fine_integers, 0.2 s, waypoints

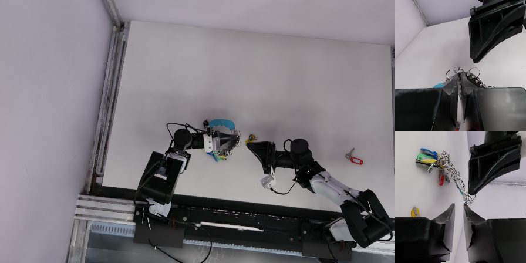R 270 11 123, 2 96 -28, 18 27 95, 10. L 297 82 134, 18 -98 4, -95 -18 -26, 2. Camera 11 173 1369, 23 3 -97, 11 -99 0
26953,1057,12254,-2362,-24321,-18310,966,29724,8247,13420,11924,-13024,15497,157

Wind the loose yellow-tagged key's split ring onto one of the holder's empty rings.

27074,2252,12736,-2267,-24272,-18442,912,29740,8244,13428,11864,-13030,15517,0
